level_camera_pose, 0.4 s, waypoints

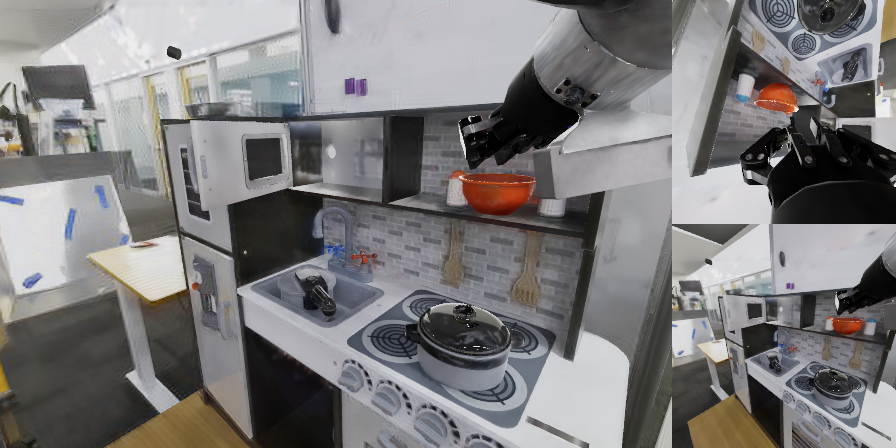R 195 35 430, -2 49 87, -99 13 -10, 33. Camera 405, -1 27 96, 100 2 0
R549509357498549587401513490033

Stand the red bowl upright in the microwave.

R548518375498549587401513491034
